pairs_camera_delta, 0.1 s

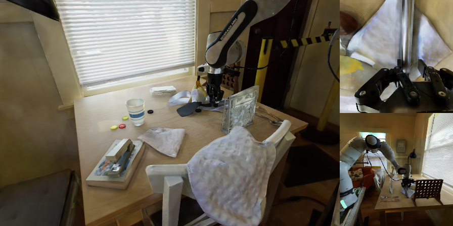R 231 -50 956, 7 88 46, 31 42 -85, 41. Camera 441, -6 -88 -47

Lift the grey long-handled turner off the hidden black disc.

position x=-3 y=+1 z=+6 rotation rx=+0.6 ry=-0.3 rz=+0.4 grip=+1
